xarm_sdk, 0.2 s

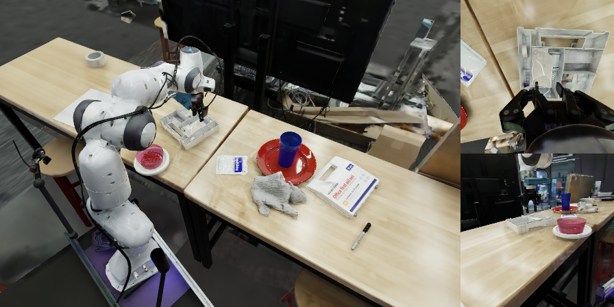R 528 267 80, 1 0 -100, 1 100 0, 50. Camera -23 -547 959, 44 47 -76, 73 -68 0
arm.set_servo_cartesian([528.3, 266.9, 80.1, 179.9, 0.3, 179.7])
arm.set_gripper_position(481)

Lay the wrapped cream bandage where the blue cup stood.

arm.set_servo_cartesian([527.6, 266.6, 61.2, 179.9, 0.1, 179.7])
arm.set_gripper_position(488)
